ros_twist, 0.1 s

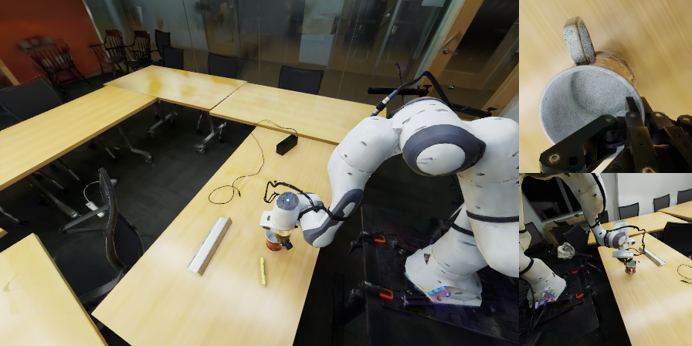R 540 -15 111, 4 -10 -99, -72 69 -9, 6. Camera 494 433 978, 21 -68 -70, -96 -28 -1

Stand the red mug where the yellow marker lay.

twist: {linear: {x: -0.035, y: -0.088, z: -0.007}, angular: {x: 0.02, y: 0.01, z: 0.39}}
gripper: {position: 0.000}
